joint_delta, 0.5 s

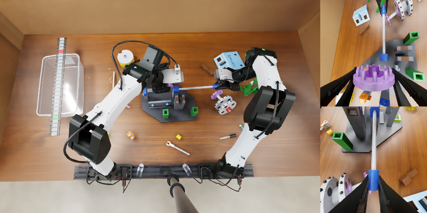R joints -17 125 101 -80 -34 -114, 380 -254 100, -4 61 -79, 100 7 0, 20. L joints -28 105 89 -42 18 57, 378 -19 178, 28 -51 -81, -96 -8 -28, 72. Camera 29 18 894, 30 0 -95, -1 -100 -1

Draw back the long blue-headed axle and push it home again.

R500500500500500500495 L491524441549499493459
